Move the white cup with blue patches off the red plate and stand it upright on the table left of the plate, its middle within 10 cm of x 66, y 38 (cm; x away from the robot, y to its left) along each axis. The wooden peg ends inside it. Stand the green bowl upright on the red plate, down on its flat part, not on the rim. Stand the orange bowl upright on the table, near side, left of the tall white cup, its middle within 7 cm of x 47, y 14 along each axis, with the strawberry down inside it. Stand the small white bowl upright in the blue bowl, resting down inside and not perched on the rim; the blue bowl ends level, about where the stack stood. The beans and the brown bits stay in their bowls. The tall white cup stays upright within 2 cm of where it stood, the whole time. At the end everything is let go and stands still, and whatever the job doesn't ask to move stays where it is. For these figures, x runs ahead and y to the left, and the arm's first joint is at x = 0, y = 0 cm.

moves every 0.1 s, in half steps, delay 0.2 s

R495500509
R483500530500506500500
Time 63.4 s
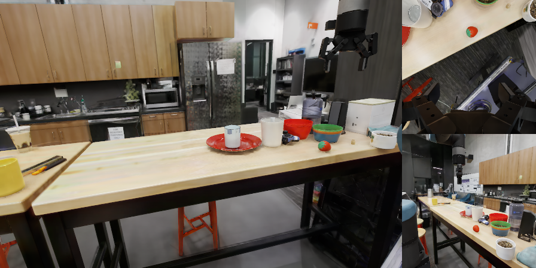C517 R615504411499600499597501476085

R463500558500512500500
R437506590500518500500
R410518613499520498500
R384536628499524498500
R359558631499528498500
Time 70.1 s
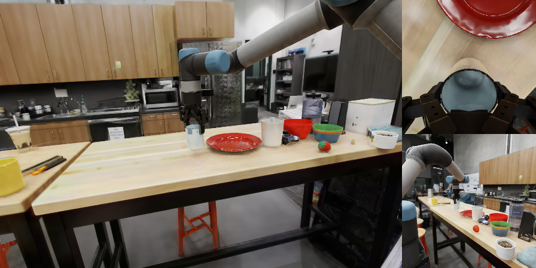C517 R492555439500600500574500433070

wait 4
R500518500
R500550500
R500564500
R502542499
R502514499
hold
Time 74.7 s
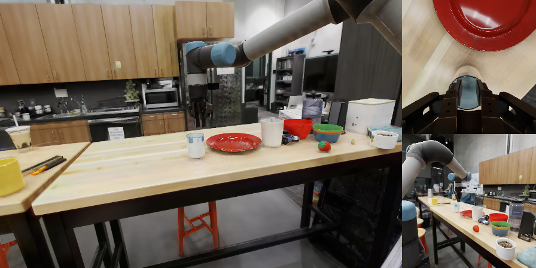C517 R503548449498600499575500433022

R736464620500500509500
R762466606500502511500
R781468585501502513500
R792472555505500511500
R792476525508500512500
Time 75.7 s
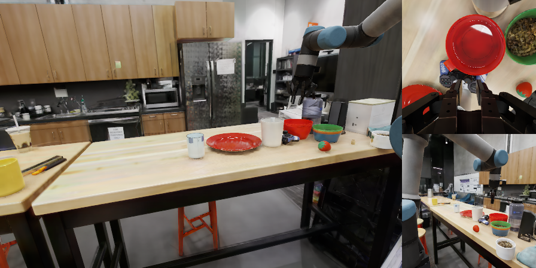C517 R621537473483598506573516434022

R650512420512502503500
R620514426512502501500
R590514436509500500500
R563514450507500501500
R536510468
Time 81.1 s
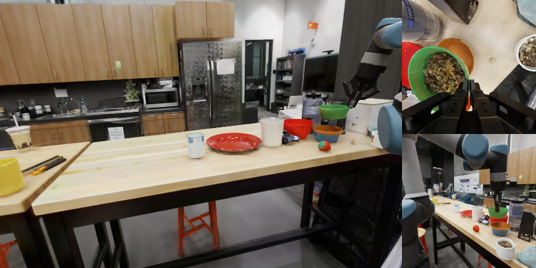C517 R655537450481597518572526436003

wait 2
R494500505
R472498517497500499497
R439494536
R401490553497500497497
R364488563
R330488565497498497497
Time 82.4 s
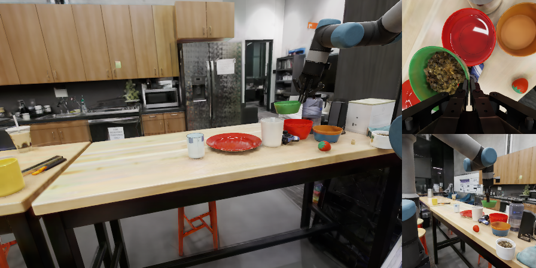C517 R600533467482597515573523436003

R273508463503500501497
R307508455502500504497
R351508457
R407506469
R459504486
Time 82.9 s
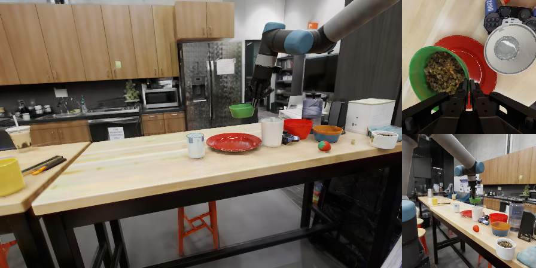C517 R551534460481597517572526435003

R490504498
hold
hold
hold
hold
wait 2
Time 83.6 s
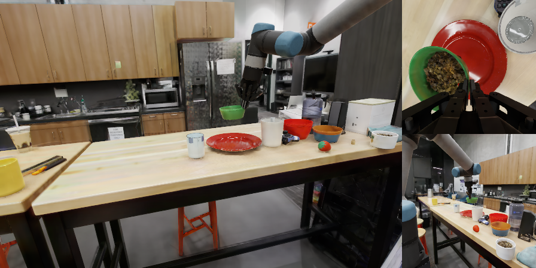C517 R546534458481597517572526435003

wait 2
R499518503
R498566505
R497624508
R501660502
R506654493
R509612490
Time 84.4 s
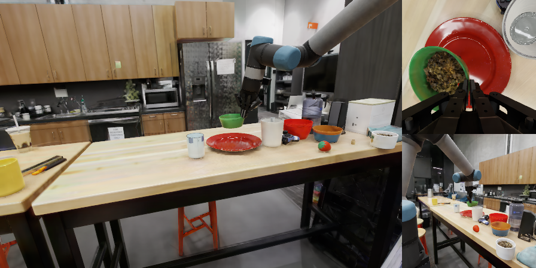C517 R546552460481597517572526436003

R506554493
R503516497
R503504497
R503504497
R503504497
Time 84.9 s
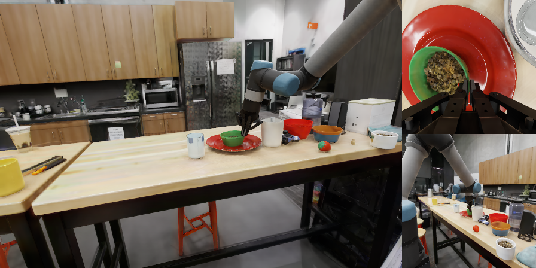C517 R546566459481597517572526435003

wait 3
R502500499500500500519
R502502499500500500519
R500500500500500500519
R500500500500500500506
R500494500
R498490501
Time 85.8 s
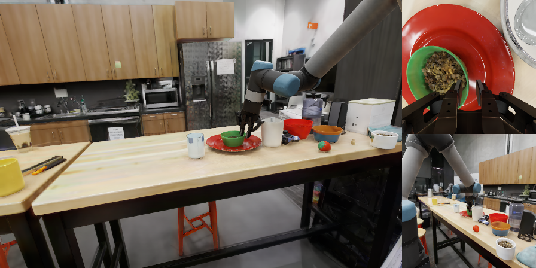C517 R547566458481597517572525435022

R499490503
R499492503
R499492503
R499492503
R498494501
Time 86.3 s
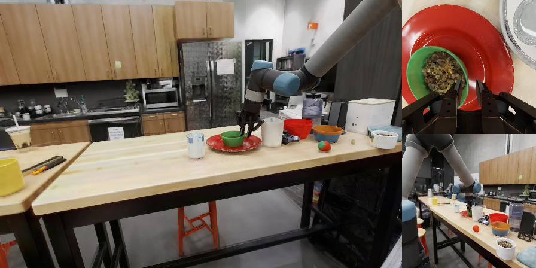C517 R547566458481597517572525435022

R497494503
R499494503
R498496501
hold
hold
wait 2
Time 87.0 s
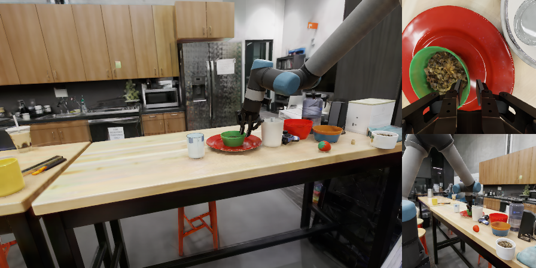C517 R547565459481597517572525435022

R497466503
R496390506
R499320503
R503328497
R502406495
R499472498
hold
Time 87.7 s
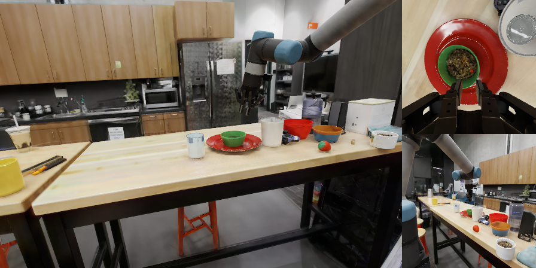C517 R547537458481597517572525435022

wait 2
R512502508
R549508522
R601518540
R655528553499500498500
R697534554498500496500
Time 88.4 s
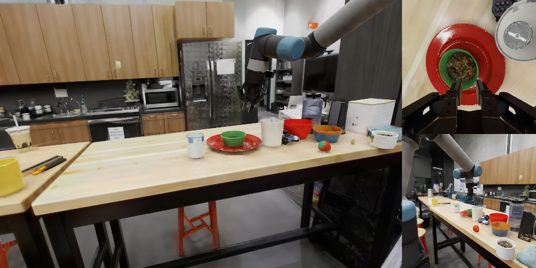C517 R554538462481597517572525436022

R728540545
R747544528497500499500
R752546505
R744544483
R726544462
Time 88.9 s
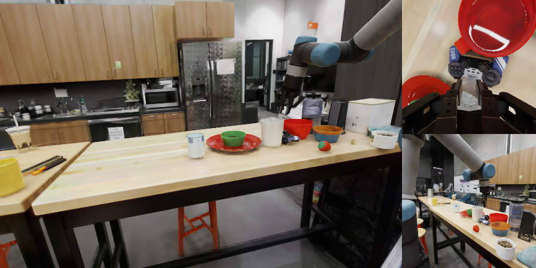C517 R606548471483597515573523435022

R701542450502500504500
R672538443
R635530444503500503500
R597522452
R556514468
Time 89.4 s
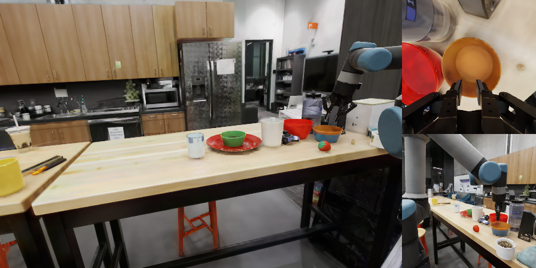C517 R650557460481597516572525435022

R524506485
R505504496
hold
hold
hold
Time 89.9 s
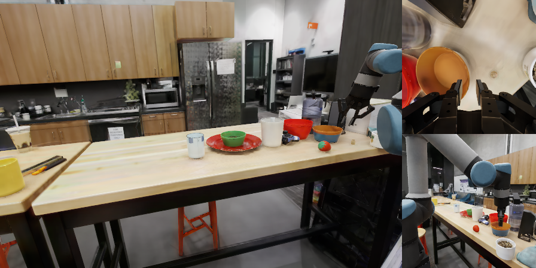C517 R657558456481597517572525436022

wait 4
R499516503
R492544506
R488554508
R491536504
R496512502
hold
hold
